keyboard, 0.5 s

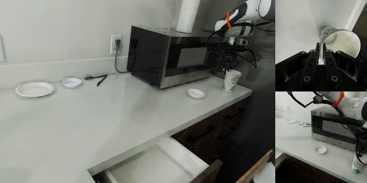R 599 299 1083, 12 99 -9, 85 -15 -51, 9. Camera 406, 5 42 91, 99 -13 0

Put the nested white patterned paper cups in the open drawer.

> f1 x1
